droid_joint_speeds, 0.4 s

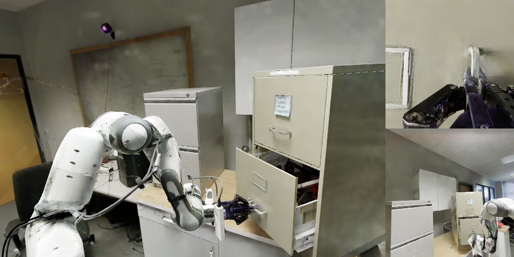R joints -16 26 -1 -130 -139 108 74, 590 -345 220, 56 -83 1, -1 -2 -100, 10. Camera -175 -567 761, 81 54 -24, 54 -84 -6

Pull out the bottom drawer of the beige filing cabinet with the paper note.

[0.08, -0.22, 0.06, -0.40, 0.11, -0.17, 0.08, 1.00]
